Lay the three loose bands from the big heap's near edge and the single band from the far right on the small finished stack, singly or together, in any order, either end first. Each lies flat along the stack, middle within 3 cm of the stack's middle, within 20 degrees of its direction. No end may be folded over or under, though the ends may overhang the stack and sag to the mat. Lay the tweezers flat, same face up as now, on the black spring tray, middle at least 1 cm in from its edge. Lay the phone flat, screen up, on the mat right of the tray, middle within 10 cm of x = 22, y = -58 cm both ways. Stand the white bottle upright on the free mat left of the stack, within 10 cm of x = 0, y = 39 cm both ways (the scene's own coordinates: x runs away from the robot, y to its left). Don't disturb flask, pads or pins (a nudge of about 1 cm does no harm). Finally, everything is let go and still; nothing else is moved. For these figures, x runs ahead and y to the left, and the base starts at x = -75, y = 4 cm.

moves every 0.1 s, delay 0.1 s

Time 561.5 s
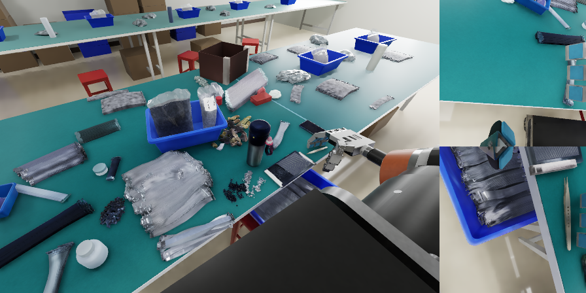C543 R615656390497599486473486405121e669562316 L350615207469594515526493596102e352540127 E468544

R500502500
hold
R500502500
R500502500
R500502500
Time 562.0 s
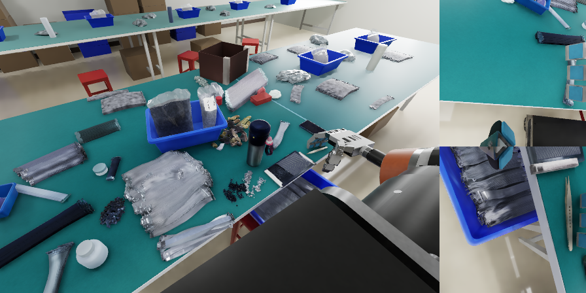C543 R615657390497599486473486405121e669563316 L350615207469594515526493596102e352540127 E468544

hold
hold
R500502500
R500502500
R500500500
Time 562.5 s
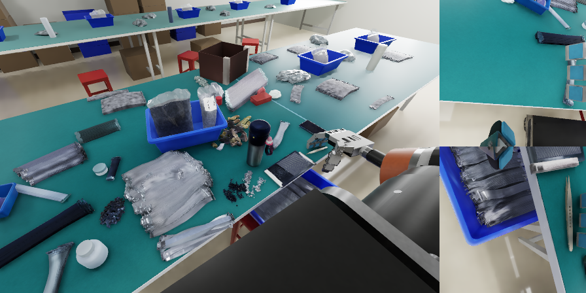C543 R615657390497599487473486405121e669563315 L350615207469594515526493596102e352540127 E468544

hold
R500500500
R500499500
hold
hold
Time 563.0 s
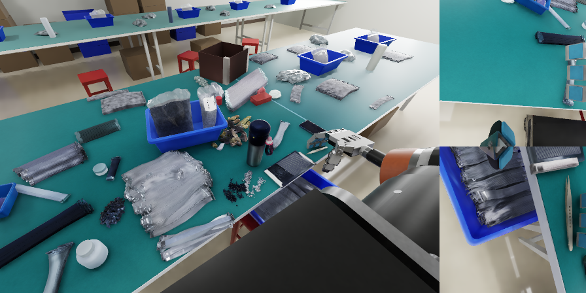C543 R615657390497599486473486405121e669563316 L350615207469594515526493596102e352540127 E468544

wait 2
R499501496500501500500
R499502493500502501500
R498502493499505501500
R496501495499508500500
R495500496500509501500
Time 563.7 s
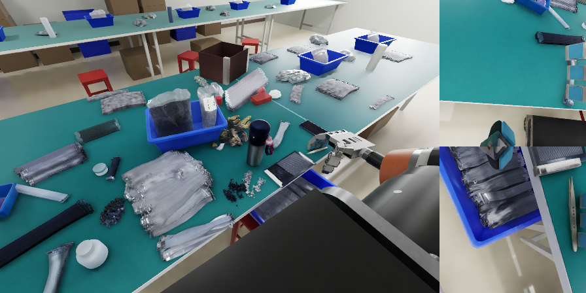C543 R614657388496599486468486406122e670565313 L350615207469594515526493596102e352540127 E468544

R495500496500509501500
R494501496500509501500
R494501496500508501500
R496500497499505501500
R496500498499505501500
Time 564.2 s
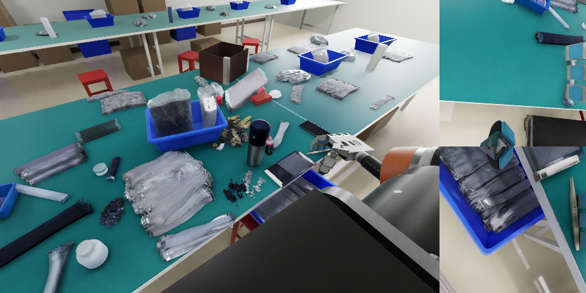C543 R612657386494599487454486412122e670574307 L350615207469594515526493596102e352540127 E468544

R496501498500506500500
R496501498500505501500
R496501498500505501500
R497501498500505500500
R496501498500505501500
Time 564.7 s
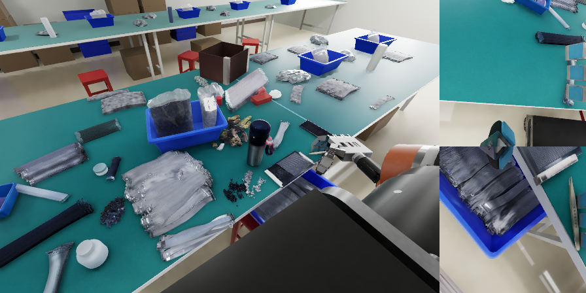C543 R610657385493599488446486417122e669581304 L350615207469594515526493596102e352540127 E468544

R498501499500503501500
R498500499500503500500
R498500499500504500500
R497501499500504501500
R497501499499504500500
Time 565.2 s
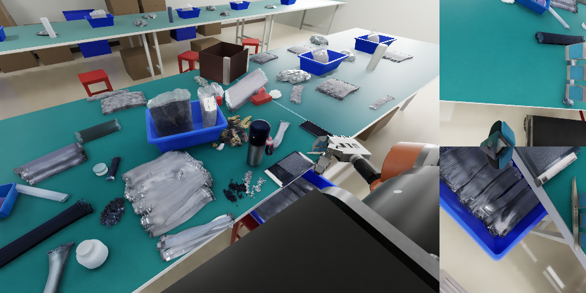C543 R609657385492599489440486421122e668587302 L350615207469594515526493596102e352540127 E468544

R497500499499504500500
R497500499500505501500e494518492
R497501499500505501500e493520491
R497501499500504501500
R497501499500504500500
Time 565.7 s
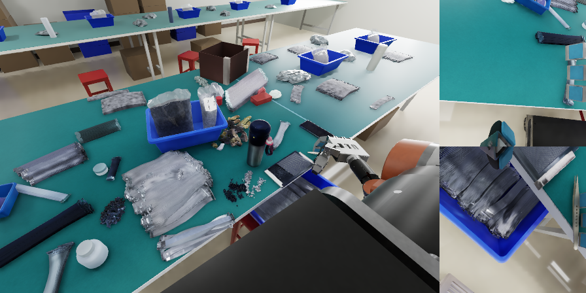C543 R608657384490599489434485427122e665595299 L350615207469594515526493596102e352540127 E468544

R497501499500505500500
R497500499500505500500
R498500499500503500500
hold
Re498504496
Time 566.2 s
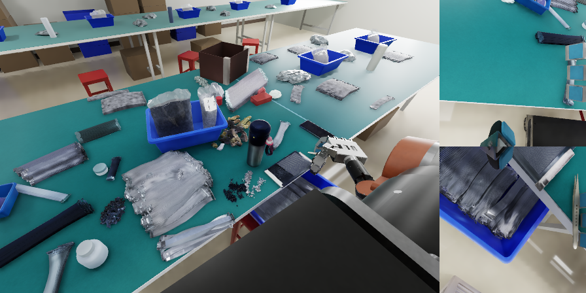C543 R607657384490599490429486431122e661602299 L350615207469594515526493596102e352540127 E468544

Re498504497
hold
hold
hold
R501491504
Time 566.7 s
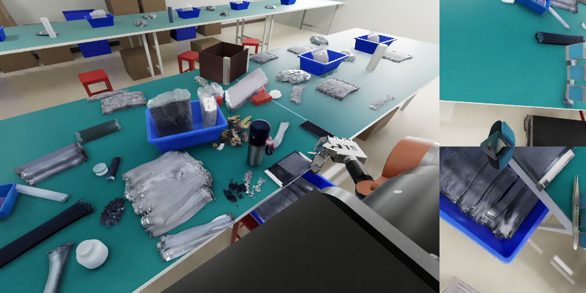C543 R607657384490599490429486431121e661602298 L350615207469594515526493596102e352540127 E468544

R501481508
R501480506500500500460
R500484502500500501460
R500488500500500500460
R500490500500500500460
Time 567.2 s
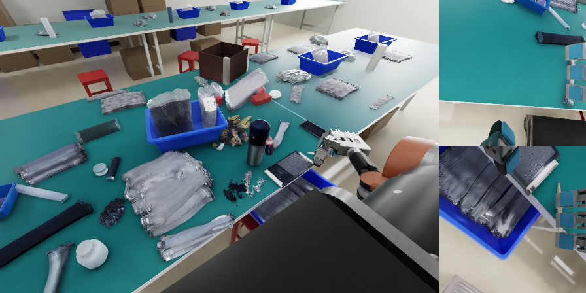C543 R608650386490599489429485432048e662600299 L350615207469594516526493596102e352539127 E468544

R500493500500500500496e491515480
R500497500501500500489e491519480
R500500500501501502495
hold
hold
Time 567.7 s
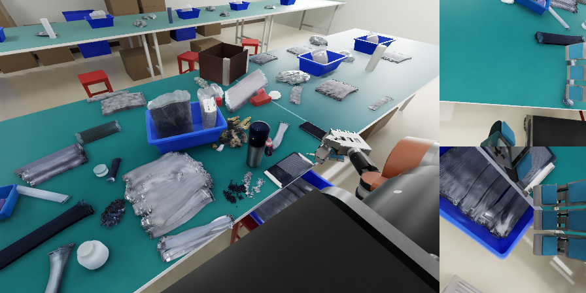C545 R607655384489599490428485432015e659610292 L348622207469594516526493596102e349546127 E468544

hold
hold
hold
R501499501e499501501
R503498505502501499500e500500502
R505496511506501499500e500499504
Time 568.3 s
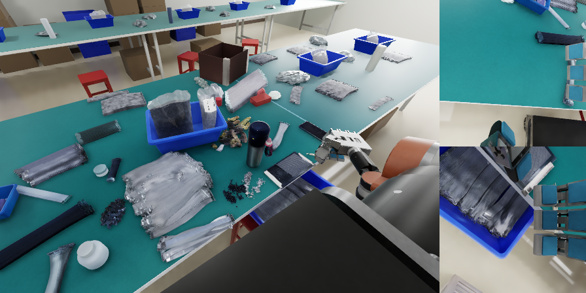C545 R607655384490599491428486432015e659610292 L348622207469594516526493596102e349546128 E468544

R506493517509500499500e502497504
R509491520510500498500e502496506
R510489522512500498500e503495507
R509488524514498497500e503494507
R508488524514496496500e503493508
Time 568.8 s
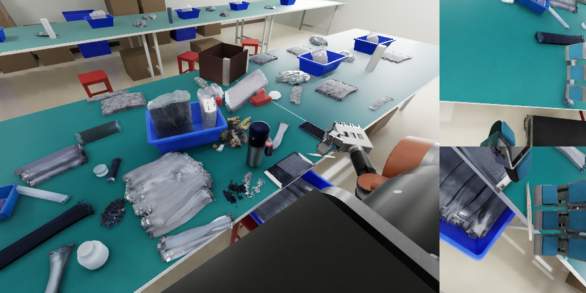C545 R611650394492599510428501431016e660608295 L348622207469594516526493596102e349546128 E468544

R507488523514494496500e504492508
R505489522514492496500e504492508
R504491519513490496500e503492508
R502495515512488495500e504491509
R502500512509487494500e503491509
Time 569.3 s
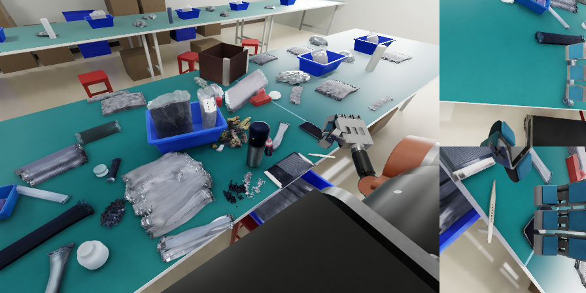C545 R613645405493594535440524424016e662604299 L348623207469594516526493596102e349546128 E468544

R503504509506487493500e503491509
R506509506504487493500e503490509
R507514503502486493500e503490509
R510517500500487492500e503491508
R514519498497488493500e503491506
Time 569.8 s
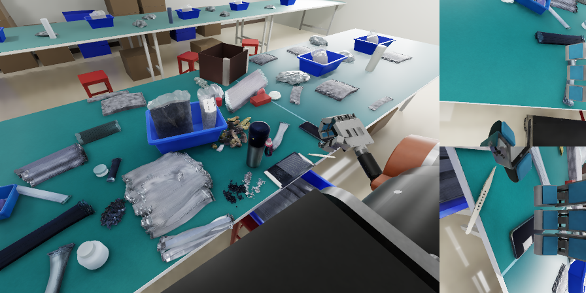C545 R615650408493591541465536414016e664599303 L348623207469594516526493596102e349546128 E468544

R517520497495490493500e502491506
R519519496495492493500e502492506
R519518495494493494500e502493505
R519515495494495495500e501494504
R517511496495496496500e501495503
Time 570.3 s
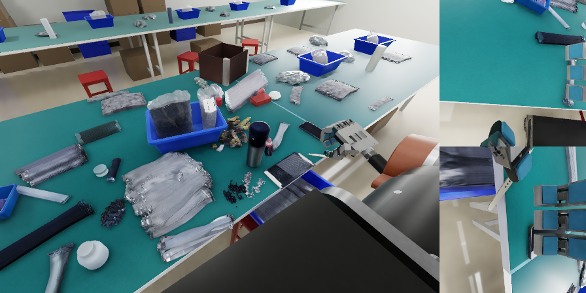C545 R623660405497595530485530406016e665595306 L348623207469594516526493596102e349546128 E468544

R513509497497497497500e500497503
R508504499e500498502
R503501500e500498500
hold
hold
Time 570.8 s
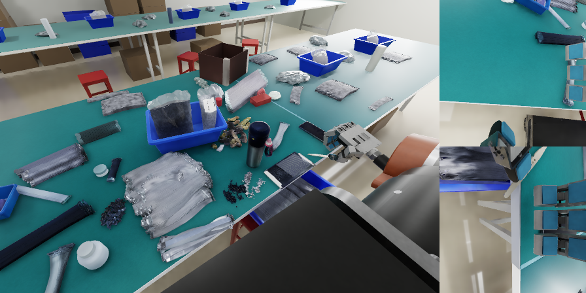C545 R628664404499596527489526404016e665594307 L348623207469594516526493596102e349546128 E468544

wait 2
R500500500
R499501500499500500500
R499502501
R499502501500499500500
R499502500
R500502500500499500500
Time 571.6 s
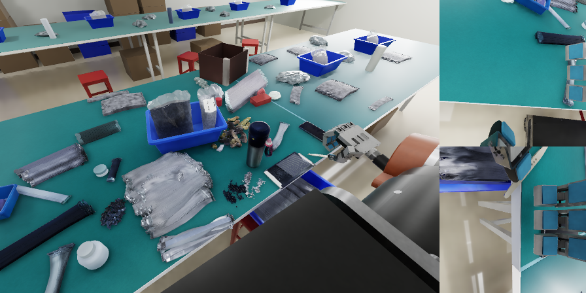C545 R628665404499597526490526404016e665595308 L348623207469594516526493596102e349546128 E468544

R500502500
R499501501500499500500
R499501500
R499502500500499499500
R499502500
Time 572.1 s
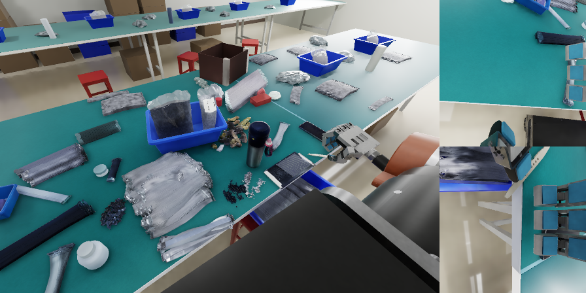C545 R627666404499597526491526404016e664596309 L348623207469594516526493596102e349546128 E468544

R499502501500499500500
R499502501
R499501500500499500500
R499502500
R499502501500499500500
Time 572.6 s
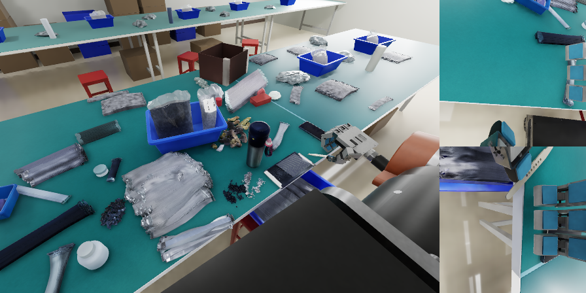C545 R627667404499597526493526404016e663597309 L348623207469594516526493596102e349546128 E468544

R500502500
R500502500
hold
R500502500
R500502500
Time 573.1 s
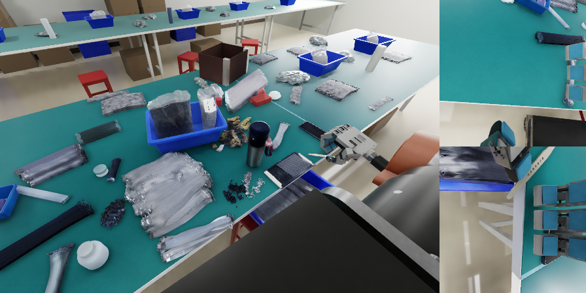C545 R627668405498597526494526404016e663598310 L348623207469594516526493596102e349546128 E468544

hold
R500501500
R500502500
R500502500
hold
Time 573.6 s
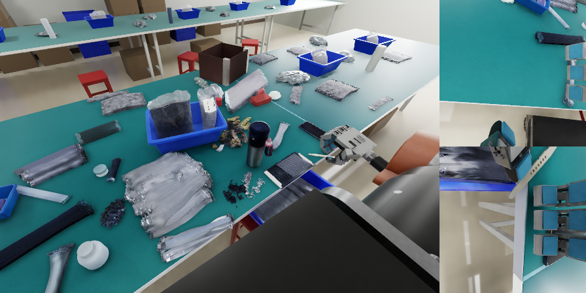C545 R627669405498597526494526404016e662599310 L348623207469594516526493596102e349546128 E468544

R500501500
hold
R500501500
R500501500
R500501500
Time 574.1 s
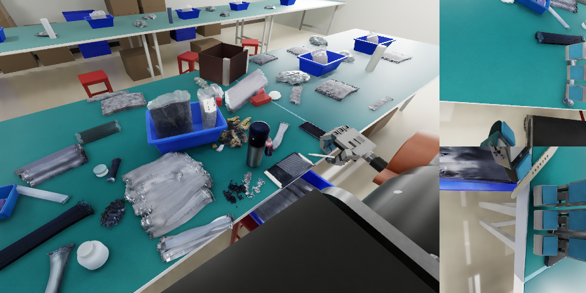C545 R627670405498597526494526404016e662600310 L348623207469594516526493596102e349546128 E468544

R500502500
hold
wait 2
R500499500
R500498500
hold
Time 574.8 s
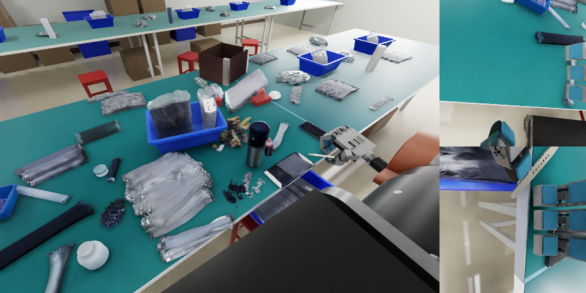C545 R627670405498597526494526404016e662600310 L348623207469594516526493596102e349546128 E468544

R500499500500500500495
R500500500500500500495
hold
hold
hold
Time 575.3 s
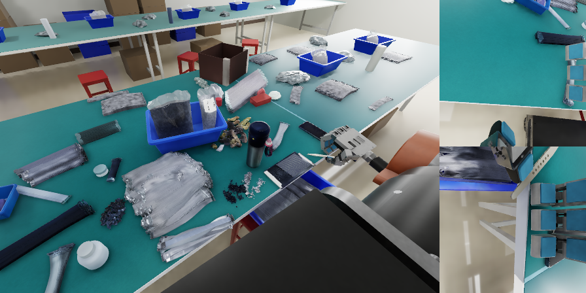C545 R627670405498597526494526404010e662600310 L348623207469594516526493596102e349546128 E468544

hold
R500501500
R500503500
hold
R500501500
R500502500
R500502500500500500489
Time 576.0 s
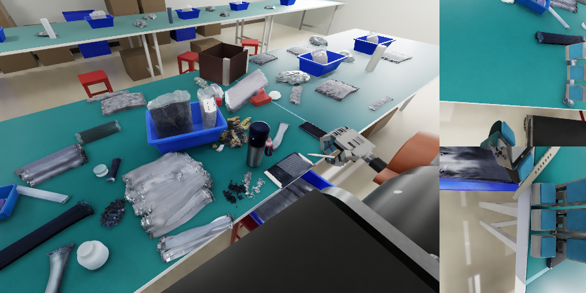C545 R627671405498597526494526404010e661601311 L348623207469594516526493596102e349546128 E468544

R500502500500500500489
hold
hold
R501499500
R501497500
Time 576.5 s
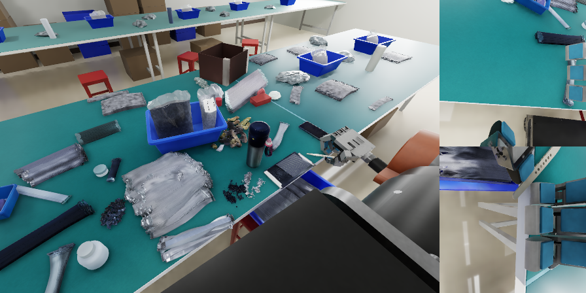C545 R627671405498597526494526404000e661601311 L348623207469594516526493596102e349546128 E468544

R500494499
R500491500
R501495500
hold
hold
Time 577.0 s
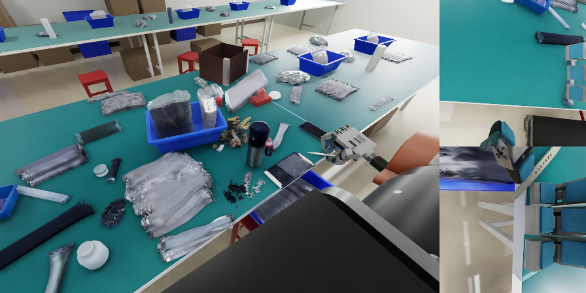C545 R627669405498597526494526404000e663599310 L348623207469594516526493596102e349546128 E468544

hold
R500492500
R500484500
R500476500
R500472500
R501484499
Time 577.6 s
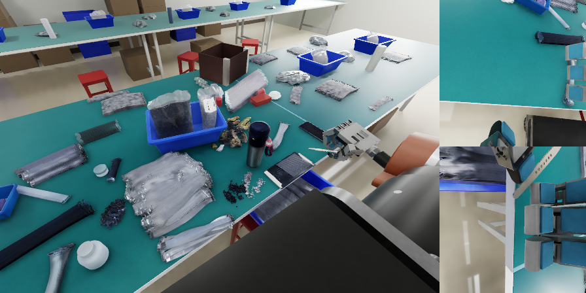C545 R627661405498597526494526404000e665593310 L348623207469594516526493596102e349546128 E468544

R501496499
hold
hold
R492502499e500500500
R471507495497497500500e499502501
R446511488494494500500e498504502
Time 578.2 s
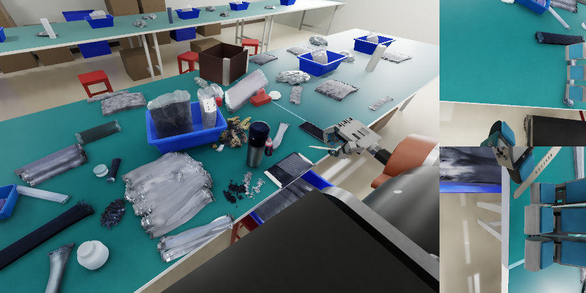C545 R623660404498597525495525403000e666590310 L348623207469594516526493596102e349546128 E468544

R431510481494492499500e497505503
R428507473494490498500e497505503
R439502473495491498500e498504503
R461499481497494499500e498502502
R485499492499497500500e499501501
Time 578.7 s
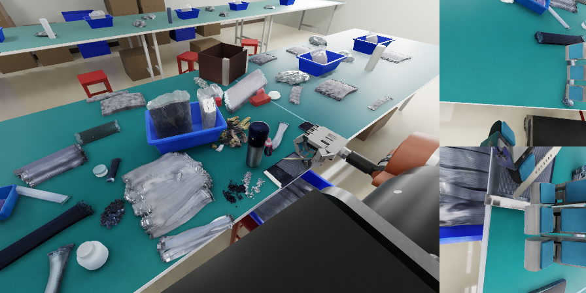C545 R591664393499599515510515402000e665592311 L348623207469594516526493596102e349546128 E468544

R497500499
hold
hold
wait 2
R498503499
R496507498
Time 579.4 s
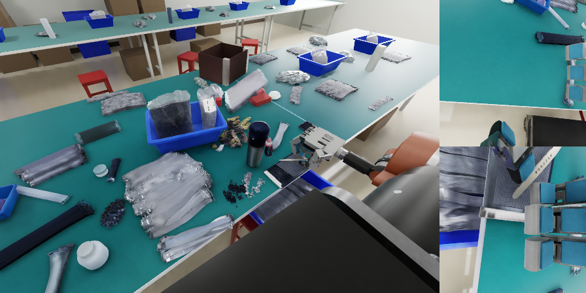C545 R589664392499599514511514402000e664593311 L348623207469594516526493596102e349546128 E468544

R497507498
R499505499
R500504500
R500503500
R499502500
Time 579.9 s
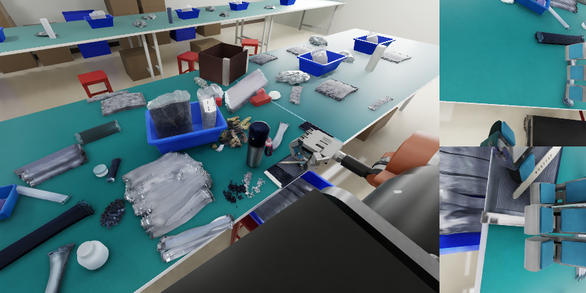C545 R588667392499599514511514402000e663596311 L348623207469594516526493596102e349546128 E468544

hold
R500500500500500500514
R500499500500500500509
R500498500500500500511
R500498500500500500506
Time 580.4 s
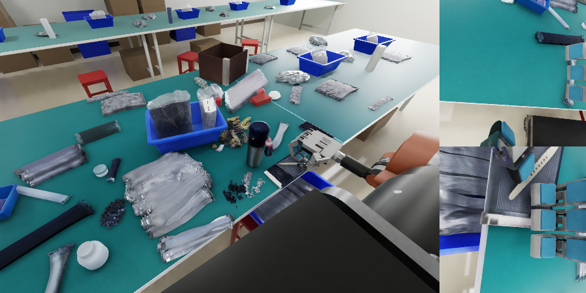C545 R588668392498599514511514402010e663596311 L348623207469594516526493596102e349546128 E468544

R500498500500500500508
R500497500500500500506
R501493500500500500506
R501488500
R500477500500500500508
